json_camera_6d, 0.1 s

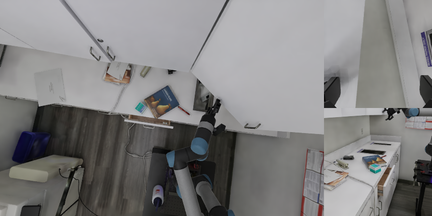R 294 -20 890, 43 -72 55, -23 50 83, 85. Camera 1349, 0 -10 -100
{"arm": {"position": [0.294, -0.020, 0.890], "rotation": [0.873, 0.485, -0.047, -0.234, 0.502, 0.833], "gripper": 0.085}}

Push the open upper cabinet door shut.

{"arm": {"position": [0.307, -0.032, 0.892], "rotation": [0.889, 0.455, -0.046, -0.220, 0.515, 0.828], "gripper": 0.085}}
